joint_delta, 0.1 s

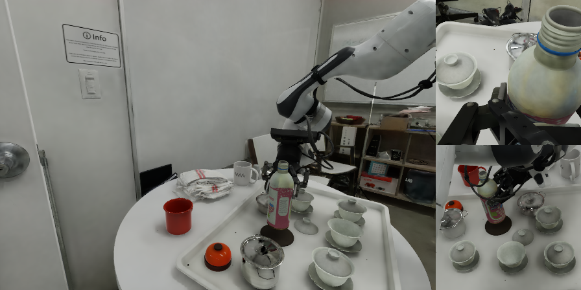R joints -12 58 0 -78 50 98 39, 632 73 149, -21 82 -53, 97 25 0, 67. Camera 425 611 435, 61 -75 -26, -77 -64 2

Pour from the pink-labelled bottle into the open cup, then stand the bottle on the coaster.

R501499498501497497503460
